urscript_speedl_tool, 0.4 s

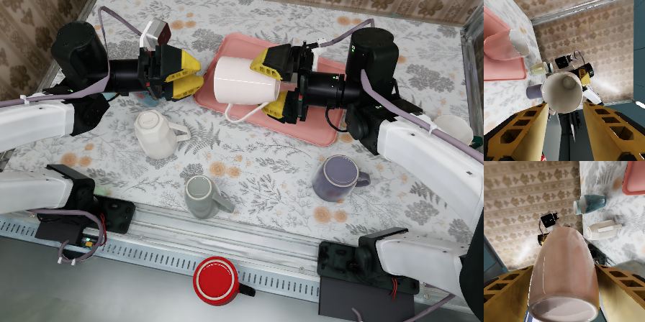R 30 456 354, -96 16 24, 13 98 -14, 74. L -82 457 376, 100 1 4, 1 -98 -18, 45. Camera 701, 0 91 41, 100 0 0

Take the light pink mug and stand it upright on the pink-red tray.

speedl(in_tool([-0.002, -0.009, 0.008, 0.10, 0.01, 0.05]), a=5) # right
rq_move(164) # right
speedl(in_tool([-0.006, 0.000, 0.016, 0.00, 0.00, -0.01]), a=5) # left
rq_move(130) # left
